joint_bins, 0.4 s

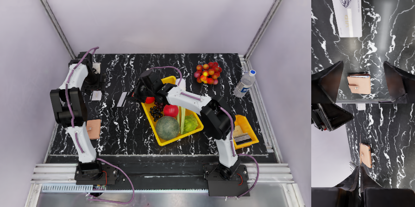R joints 47 118 90 -8 -15 70, 332 163 157, 35 76 -56, -8 -57 -82, 1. L joints 6 116 97 -58 1 6, 406 350 92, 23 1 -97, -1 -100 -1, 71. Camera -172 14 963, 50 1 -86, 0 -100 -1

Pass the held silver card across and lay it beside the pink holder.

128 128 128 128 128 128 0 126 106 116 113 175 126 207
